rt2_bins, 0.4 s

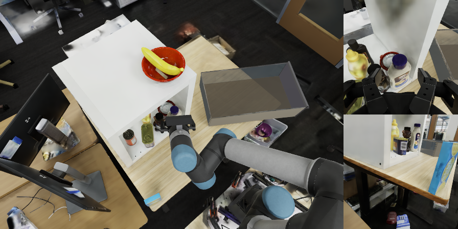R 490 82 258, 64 -46 -61, -58 -82 0, 63. Camera 191 358 1106, 34 -29 -89, -64 -76 0

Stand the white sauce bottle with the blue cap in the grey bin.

0 160 105 96 128 128 128 67
